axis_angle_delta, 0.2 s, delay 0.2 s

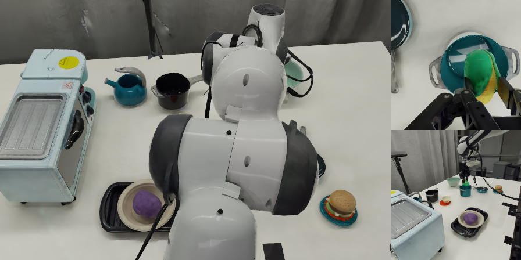R 670 -237 143, 0 0 -100, 22 98 0, 37. Camera -26 -22 938, 63 -5 -77, -8 -100 -1

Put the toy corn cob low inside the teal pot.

position: 0.3 -0.6 -5.1; gripper: 0.0
